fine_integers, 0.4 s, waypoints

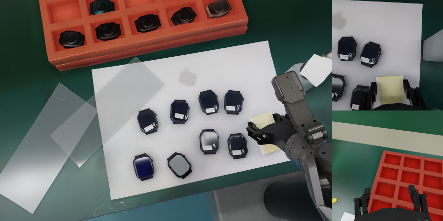R 469 -319 211, 78 25 -58, 29 -96 -2, 72. L 208 162 41, 49 7 -87, 12 -99 -1, 52. Camera 120 403 768, 21 -5 -98, -20 -98 1
46936,-31939,21104,-26384,-3743,-13530,7240,20845,16186,4116,-29940,-1796,-7980,5190

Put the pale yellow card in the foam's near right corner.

46936,-31939,21104,-26384,-3743,-13530,7240,20756,14774,4916,-30039,-1910,-7967,4628
